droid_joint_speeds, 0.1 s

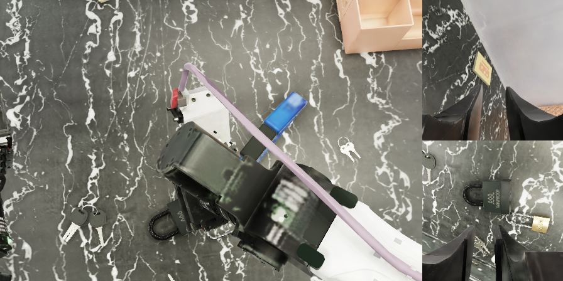R joints 53 97 78 -41 2 37, 235 22 126, 34 37 -87, 31 -91 -27, 21. L joints -12 68 23 36 -28 -69, 374 270 183, 96 27 -12, 22 -38 90, 23. Camera 160 10 750, 24 -3 -97, -10 -100 1

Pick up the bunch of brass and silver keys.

[0.33, 0.36, 0.38, -0.44, 0.09, 0.13, 0.77, -0.08, 0.21, -0.01, 0.31, -0.41, -0.32, 0.75]
